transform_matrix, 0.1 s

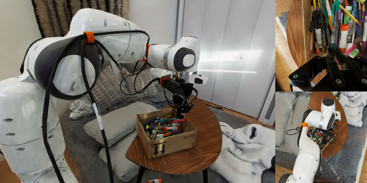R 517 -155 145, -15 -2 -99, 61 79 -10, 10. Camera -58 -335 566, 72 53 -45, 58 -82 -3
matrix: -0.780 0.609 -0.148 0.517 0.617 0.786 -0.018 -0.155 0.105 -0.105 -0.989 0.145; gripper: 0.010

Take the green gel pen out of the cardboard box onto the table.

matrix: -0.780 0.609 -0.144 0.515 0.618 0.786 -0.018 -0.159 0.102 -0.102 -0.989 0.146; gripper: 0.000
